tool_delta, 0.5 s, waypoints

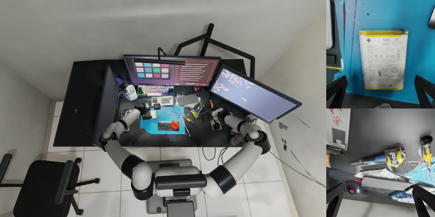R 291 1147 427, -22 88 42, -88 0 -47, 89. L -124 1210 457, 13 99 3, 17 0 -99, 89. Camera 1248, -1 93 38, 100 1 0

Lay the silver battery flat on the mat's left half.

R500500500500500500501 L495508466499500499501
